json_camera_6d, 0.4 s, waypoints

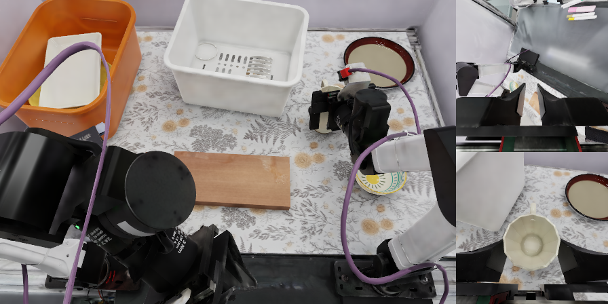R 257 -116 859, -15 -63 76, 99 -15 7, 91. L 11 158 386, 66 70 28, -75 57 33, 26. Camera 775, -1 -48 -88
{"right": {"position": [0.257, -0.116, 0.859], "rotation": [-0.073, -0.760, -0.645, 0.986, -0.154, 0.070], "gripper": 0.091}, "left": {"position": [0.011, 0.158, 0.386], "rotation": [-0.070, 0.431, -0.900, -0.748, 0.574, 0.333], "gripper": 0.026}}

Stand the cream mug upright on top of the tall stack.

{"right": {"position": [0.255, -0.118, 0.857], "rotation": [-0.062, -0.742, -0.667, 0.985, -0.152, 0.078], "gripper": 0.092}, "left": {"position": [0.011, 0.158, 0.386], "rotation": [-0.066, 0.428, -0.901, -0.746, 0.579, 0.329], "gripper": 0.026}}
